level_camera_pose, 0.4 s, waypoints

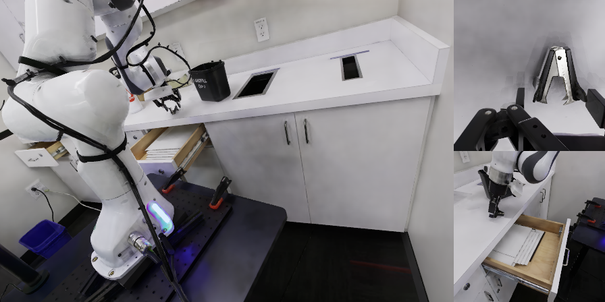R -401 335 1117, 0 94 35, -100 0 -1, 68. Camera 356, -16 51 84, 96 29 0
R400584529500594535400500499068

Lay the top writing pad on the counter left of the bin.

R397575525501593536400503496068
